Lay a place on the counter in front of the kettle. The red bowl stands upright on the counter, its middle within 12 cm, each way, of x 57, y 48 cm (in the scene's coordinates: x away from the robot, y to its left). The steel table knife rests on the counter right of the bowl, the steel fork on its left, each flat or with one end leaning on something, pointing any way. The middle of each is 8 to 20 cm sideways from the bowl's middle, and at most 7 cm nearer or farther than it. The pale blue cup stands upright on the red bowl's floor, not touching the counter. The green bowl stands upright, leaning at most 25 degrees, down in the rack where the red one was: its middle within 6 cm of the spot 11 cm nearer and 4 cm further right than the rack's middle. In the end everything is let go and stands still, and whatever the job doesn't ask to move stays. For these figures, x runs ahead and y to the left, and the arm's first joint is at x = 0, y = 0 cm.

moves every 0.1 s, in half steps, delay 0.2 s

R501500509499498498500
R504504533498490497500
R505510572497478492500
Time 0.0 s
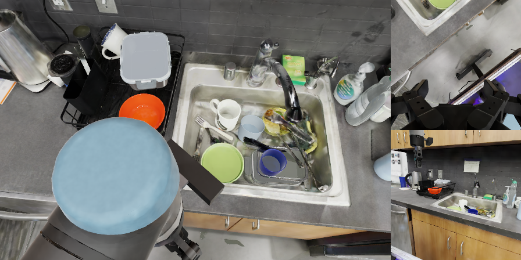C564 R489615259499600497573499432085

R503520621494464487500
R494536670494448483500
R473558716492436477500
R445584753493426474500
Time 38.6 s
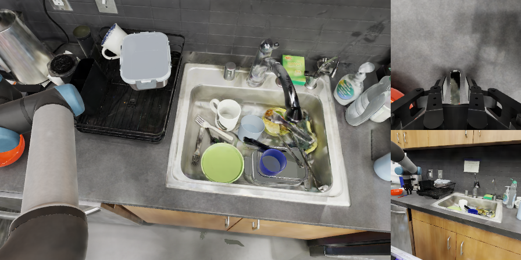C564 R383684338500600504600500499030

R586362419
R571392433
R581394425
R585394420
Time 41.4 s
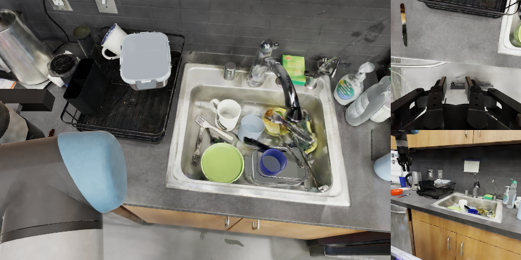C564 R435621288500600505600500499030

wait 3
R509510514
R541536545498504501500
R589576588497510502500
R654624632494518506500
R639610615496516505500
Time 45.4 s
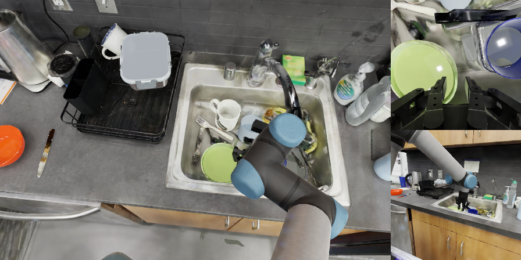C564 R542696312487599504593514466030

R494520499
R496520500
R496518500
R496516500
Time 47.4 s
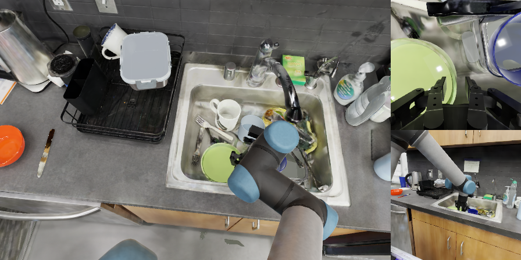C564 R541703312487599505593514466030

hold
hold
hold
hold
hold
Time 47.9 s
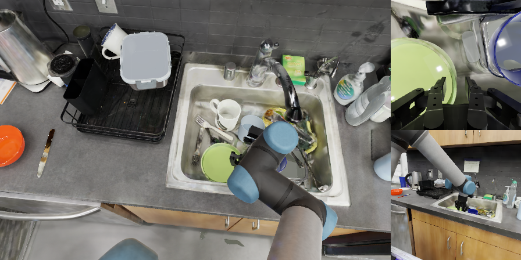C564 R541704312487599504593514466030

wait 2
R500498500500500500470
R500498500500500500470
R500498500500500500470
hold
R499498498500500500481
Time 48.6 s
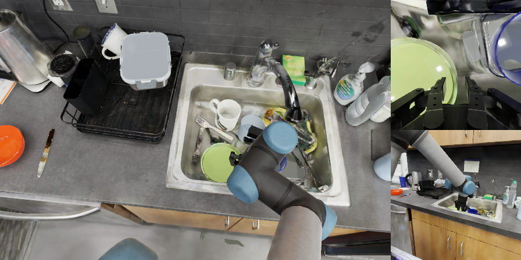C564 R541704312487599504593514466013

R499498498500500500493
R499498498500500500492
R499498498500500500492
R490466506
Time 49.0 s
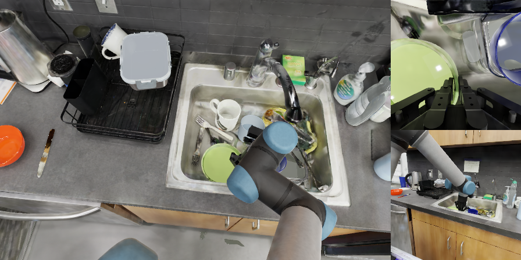C564 R540703312486599504593514466007

R478434514
R470400519
R466372521
R462354522
R461344520
R452338518
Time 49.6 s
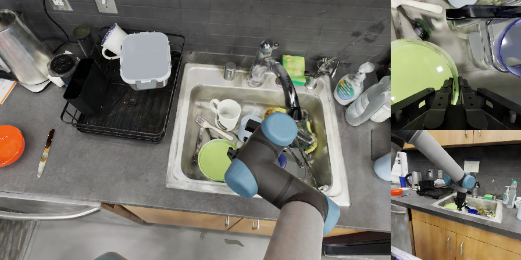C564 R537692314486599504593514466007

R446336515503496498492
R434334511503494498492
R423334506503490498492
R438372504502492499492
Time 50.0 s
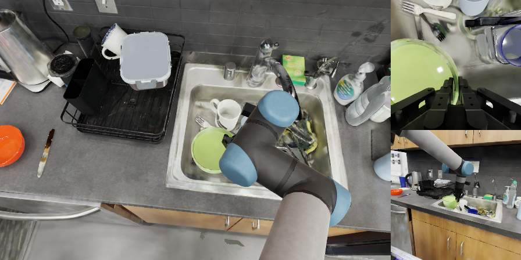C564 R531674316486599504593514466007

R432372501502490499492
R425370498502488499492
R415360497502486499492
R406348498502486499492
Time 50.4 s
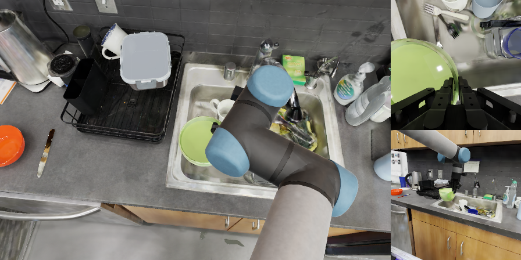C564 R522658316486599503594514470007

R427380497502488499492
R424376496502488499492
R421372495502488499492
R412360496502486499492
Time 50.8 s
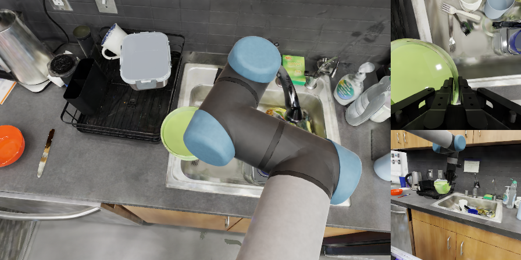C564 R511641315486599502596514476007

R405350496502486499492
R426380495502488499492
R448414497502492499492
R472448497
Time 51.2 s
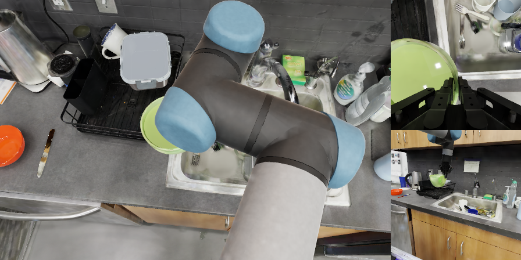C564 R501626315486599502597514481007

R486470497
R494480499
R497486499
R500490500
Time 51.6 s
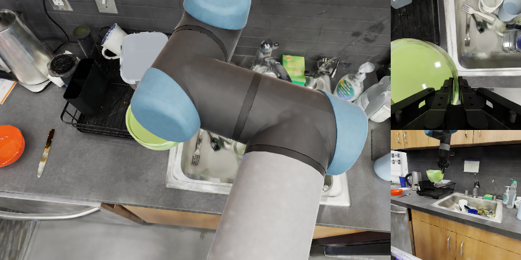C564 R498622315486599501597514483007

R500494500
hold
hold
hold
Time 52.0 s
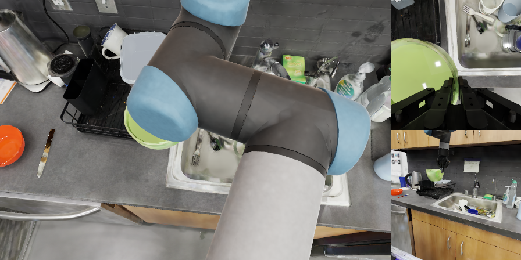C564 R498621315486599502598514483007

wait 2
R485510521
R441532571500496500492
R376564633500494500492
R309598680500490500492
R330586655500492500492
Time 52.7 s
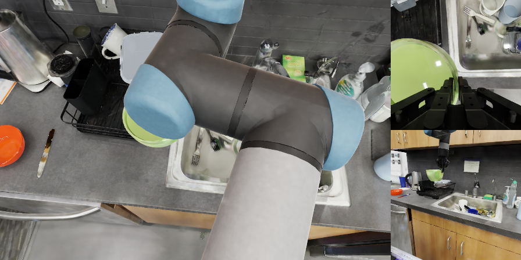C564 R492624322487599502598514484007

R307598651500492500492
R331588619498494501492
R373568583
R417546552
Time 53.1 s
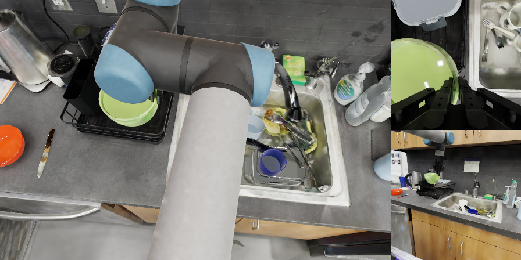C564 R473633339487599502598513487007

R453528527
R476516515
R488512507
R494508506
